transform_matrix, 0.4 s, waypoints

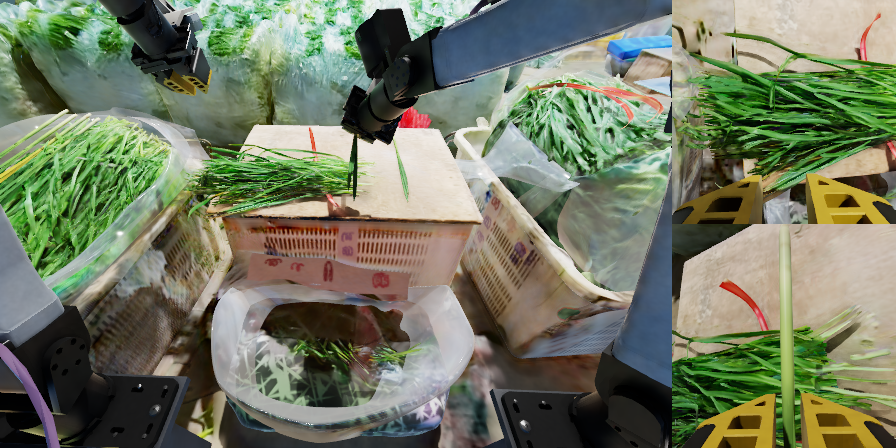R 470 -23 152, 70 29 -65, -5 -89 -46, 8. L 451 270 237, 43 -18 -88, -4 -98 18, 18. Camera -73 -1 404, 72 2 -69, 4 -100 0
right matrix: 0.712 -0.051 0.700 0.470 -0.352 -0.889 0.294 -0.023 0.607 -0.456 -0.651 0.152; gripper: 0.008
left matrix: 0.902 -0.042 0.429 0.451 0.042 -0.982 -0.184 0.270 0.429 0.185 -0.884 0.237; gripper: 0.018

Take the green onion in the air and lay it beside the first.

right matrix: 0.696 0.008 0.718 0.567 -0.303 -0.903 0.305 -0.121 0.651 -0.430 -0.626 0.121; gripper: 0.006
left matrix: 0.872 -0.133 0.470 0.427 -0.115 -0.991 -0.067 0.422 0.475 0.004 -0.880 0.226
